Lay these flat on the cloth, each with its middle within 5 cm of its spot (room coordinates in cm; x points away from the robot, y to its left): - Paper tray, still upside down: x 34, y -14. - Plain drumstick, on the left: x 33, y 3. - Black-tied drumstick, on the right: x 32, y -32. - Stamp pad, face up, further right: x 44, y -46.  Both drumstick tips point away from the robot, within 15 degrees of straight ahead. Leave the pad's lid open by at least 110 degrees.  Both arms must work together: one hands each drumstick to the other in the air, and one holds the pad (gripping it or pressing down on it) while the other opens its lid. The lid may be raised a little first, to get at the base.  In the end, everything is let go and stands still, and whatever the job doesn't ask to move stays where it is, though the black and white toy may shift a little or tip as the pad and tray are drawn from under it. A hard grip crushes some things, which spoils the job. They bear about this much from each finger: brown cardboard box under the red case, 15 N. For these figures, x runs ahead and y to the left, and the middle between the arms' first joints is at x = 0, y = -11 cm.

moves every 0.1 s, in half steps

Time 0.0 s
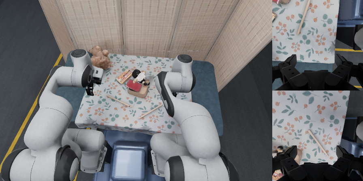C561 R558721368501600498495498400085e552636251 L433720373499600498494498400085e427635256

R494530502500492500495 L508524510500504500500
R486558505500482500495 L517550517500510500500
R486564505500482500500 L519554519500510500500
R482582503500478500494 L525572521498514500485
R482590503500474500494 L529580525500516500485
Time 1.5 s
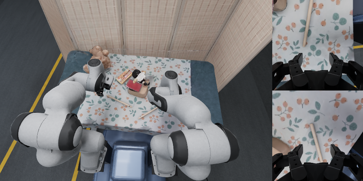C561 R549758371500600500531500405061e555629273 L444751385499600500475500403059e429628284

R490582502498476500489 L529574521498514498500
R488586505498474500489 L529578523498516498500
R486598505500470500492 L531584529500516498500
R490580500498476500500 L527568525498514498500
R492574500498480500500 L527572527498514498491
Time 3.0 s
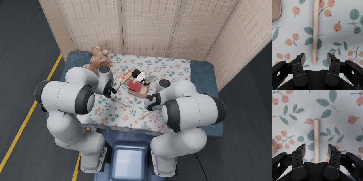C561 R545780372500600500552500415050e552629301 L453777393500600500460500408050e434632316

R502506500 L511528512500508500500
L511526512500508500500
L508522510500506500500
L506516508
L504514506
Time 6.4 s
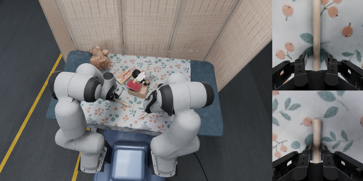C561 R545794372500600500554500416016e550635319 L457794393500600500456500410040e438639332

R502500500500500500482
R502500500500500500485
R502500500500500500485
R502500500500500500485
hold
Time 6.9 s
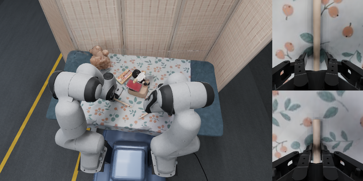C561 R545794372500600500554500416015e550635319 L457795393500600500457500410040e438639332

hold
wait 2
R500478500 L500498498500500500460
R500458500 L500498500500500500460
R500458498 L500498500500500500463
R500442496 L500476500500500500473
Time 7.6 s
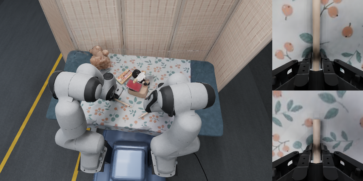C561 R545792373500600500554500416015e550634317 L457795393500600500457500410016e438639332

R502432494 L500454500500500500483
R502442490 L500448500498500500486
R503454488 L500448496498500500486
R503468484 L500454490496500500486
R505480482 L499460486
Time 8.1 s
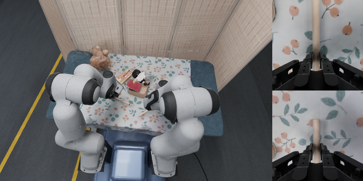C561 R544786374499600501554501416015e551631310 L457789395500600502457502410014e437637327

R505484482 L499464484
R505486482 L501466486
R505486486 L501472486
R504488490 L501478486
R502492496 L501484486
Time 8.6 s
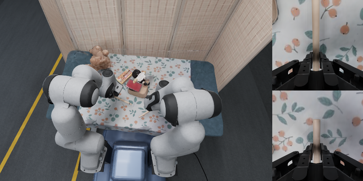C561 R545785372500600500555500416015e552630307 L456786394500600502457502410014e437635324

R500496498 L501486486
L501488488
R498502502 L502488490
R498504502 L498490494
R496504502 L496494498
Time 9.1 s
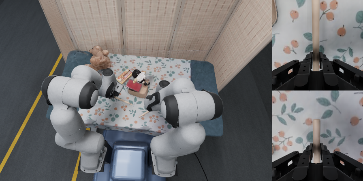C561 R545784372500600500554500416015e552630305 L457784393500600500457500410014e436634323

R496504502 L496498500
R496504502
R498504502
R498504502
R500504502
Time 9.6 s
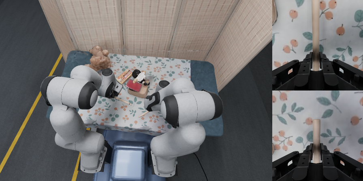C561 R545784372500600500554500416015e552630306 L456784393500600500457500410014e436634322

R500504502
R500504502
R500504502
R500502504
R500502504
R500500506
R500500504
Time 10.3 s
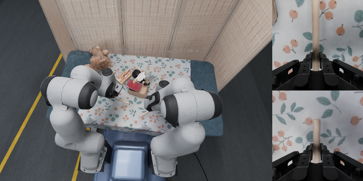C561 R545784372500600499554500416015e552630306 L456784393500600500457500410014e436634322

hold
hold
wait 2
R492480502498512498490 L490502494500484500490
R484462503494526496490 L477502485500468500490
R476444505492536494490 L465502478500454502490
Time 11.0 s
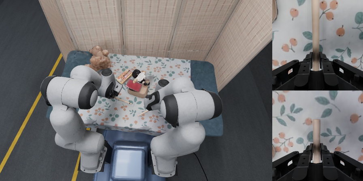C561 R544783373501600497547497412015e552630305 L455785392501600499464499407014e436634322

R472428505490540494490 L457500474502448502490
R468424503490542494490 L455496472502444502490
R470426499490542496490 L457492472504442502490
R470434497490544496490 L459488472506442500490
R470440495488544497490 L459486470508442500490
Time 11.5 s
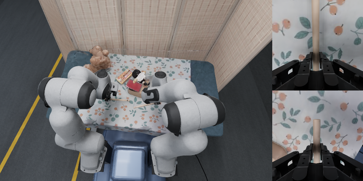C561 R540773375503599490522490403015e552629298 L447786387500600497496497400014e434633321

R466446494488546499490 L459484470508440500490
R462450496488546501490 L457484470508440502490
R462456496486546503490 L457484470506440502490
R462458496486546503490 L457484470506442502490
R462462496486546505490 L457486470506442502490
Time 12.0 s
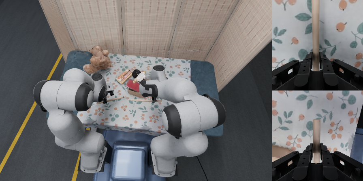C561 R535766376500598482494483402015e551628297 L440786382500600497531497405014e432632317

R462466496486546505490 L457486472508442502490
R460470496486546507490 L457486472508442502490
R460472496486546507490 L457488472508442502490
R460476498486546507490 L459492472508442502490
R460478500486546509490 L461496474506442502490
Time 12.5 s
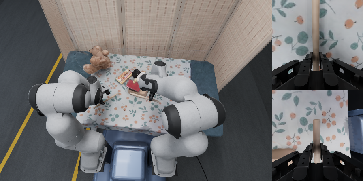C561 R530761376492597477466476409015e551628297 L432786377500600497563498422014e430631315

R460482500484544509490 L463514474506446502490
R462484500484544509490 L463532476506448502490
R462486502484546511490 L473538483506464502490
R464488502486546511490 L483542489504476502490
R466488502487546513490 L492536498504486502490
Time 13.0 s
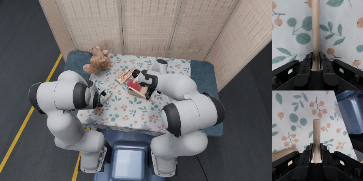C561 R525759377481595474444468424015e551629298 L427791373500600498579499439014e429632318

R468486501487546513490 L498530502504492500490
R468486501489546513490 L500520506504494500490
R468486503489546515490 L500514508
R468486501489546515490 L498506510
R468486501491546514490 L499504512
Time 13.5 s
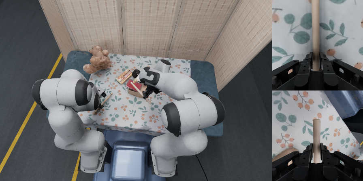C561 R520758378468592476427460445015e551629298 L427794372500600498581498441014e430634322

R470488501491546514490 L499502512504500502528
R470488499493546514490 L498502510504500502528
R472490499495546514490 L498472508504500502528
R476492497497544514490 L500442504502500500518
R484492495498534510490 L502440502502500500509
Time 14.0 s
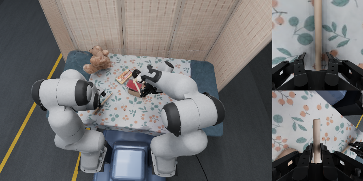C561 R514757380456588480418452468015e551629298 L426792374500600500580500441042e429633320

R492490492500522506490 L524422503500492496500
R496488492502512504490 L542414504498484492500
R496486492504508504490 L550418502496484490500
R496486492504506504490 L566422509495478486500
R496488492504506504490 L579430512495472484500
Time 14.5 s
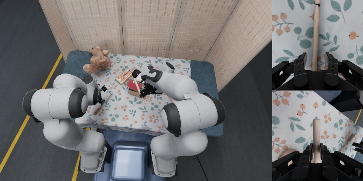C561 R514757380454587482417451473015e551629298 L432781378504600501585497447042e429629307

R498490492504504504490 L589436516495468482500
R500492492 L570452509495476486500
R500496494 L572454509493476484508
L575452511493472482508
L585446516493468480505
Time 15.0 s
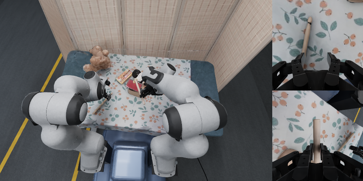C561 R514755379452587485417450474015e552628294 L444773383514599501592488462050e430628303

R498504502 L571454511493476484500
R500504504 L573452511493476484500
R500504504 L577450511493472484500
R500504504 L587444514491468480500
R500504504 L570452507493476484500
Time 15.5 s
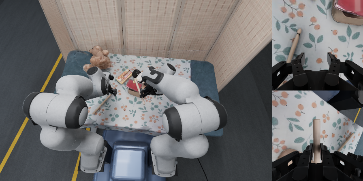C561 R514755379452587485417450474015e552628294 L457766388523597503595479477050e431628301

R498504504 L572452509493476484500
R498504502 L575450511493472482500
R498504502 L585444514491470480500
R498502504 L568452507491476484500
R498502504 L572452509491476484500
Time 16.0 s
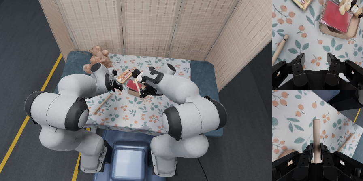C561 R514756378452587484418450474015e552628295 L469760393531595506595470492050e432628300

R498500504 L575450511491474482500
R498498504 L585446514491470480500
R498498504 L568454509493478484500
L570454509493476482500
L571456511491474482500
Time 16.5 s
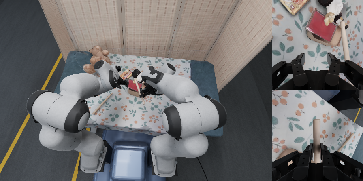C561 R513756379452587485418450473015e552628295 L481753398538592510592461507050e433628300

L571456513491474482500
L569460513493476484500
L548472506494484490500
L540478506496486492500
L534482506496486492500
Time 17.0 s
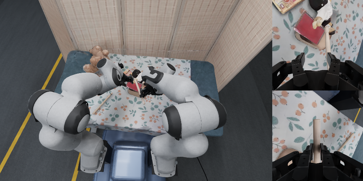C561 R513756379452587485418450473015e552628295 L490747400544589513587454517050e434628300

L534482508496486492500
L534484506496488494500
L532486507498488494500
L530486507498490494500
L528488505498490494500
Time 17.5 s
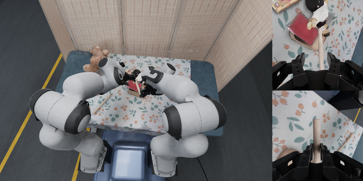C561 R513756379452587485418450473015e552628295 L494745402546587514584451523050e434628300

L526486505498490496500
L524488505498490496500
L520490501498492496500
L516494499498494498500
L512496499
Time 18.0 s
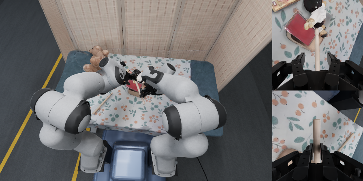C561 R513756379452587485418450473015e552628295 L496744403547587515583450525050e435628301

L510496498
L510494498
L510496498
L506496498
hold
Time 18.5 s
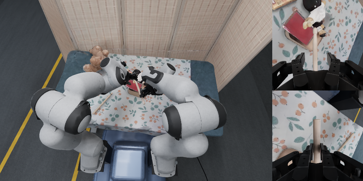C561 R513756379452587485418450473015e552628295 L498743402547587516582450527050e435628301

hold
L496500500
L496500500
L496500500
L496500500
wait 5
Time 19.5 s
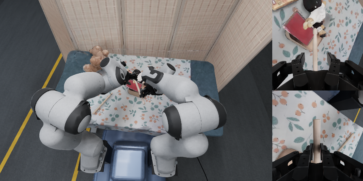C561 R513756379452586484418450473015e552628295 L497743403547587516582450527050e435629301

L510522502500502500495
L520540505500502500495
L524548507
L527552511
L527548515
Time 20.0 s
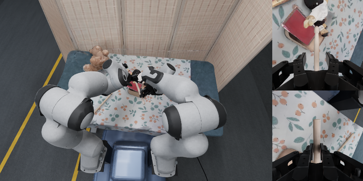C561 R513756379452586484418450473015e552628295 L500749402546587515583451527045e437629305

L525540517
L521530515
L519524513
L519522511
L519520511
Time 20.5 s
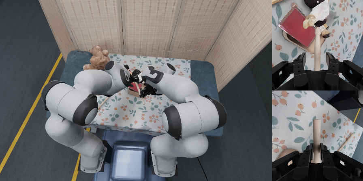C561 R513756379452586484418450473015e552628295 L502754404546587515583452527045e440631310

L516516509
L516516509
L516516507
L514514507
L514514507
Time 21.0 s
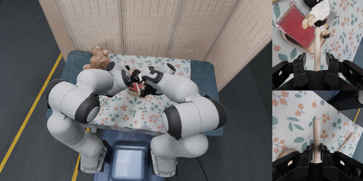C561 R513756379452586484418450473015e552628295 L503756404546587515583452527045e441631312

L512510507
L510508506
L508504506
L508504506
L508504506502500496460
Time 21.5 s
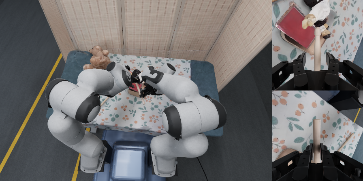C561 R513756379452586484418450473015e552628295 L503756404546587515583451527043e442632312

L508504506502500496460
L506504504502500498460
L504504504502500500469
L500502504500500500479
L498500502500500500485
